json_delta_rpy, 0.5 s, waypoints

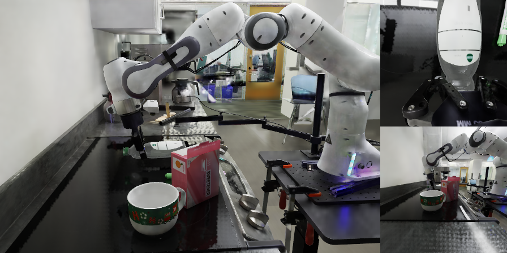R 683 -115 43, -25 -2 -97, -9 100 0, 58. Camera 581 823 424, -7 -96 -29, -100 7 0

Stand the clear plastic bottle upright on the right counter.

{"arm": {"position": {"x": -107.8, "y": -101.0, "z": 119.6}, "rotation": {"roll": -0.1, "pitch": 0.1, "yaw": 0.4}, "grip": 0.20}}
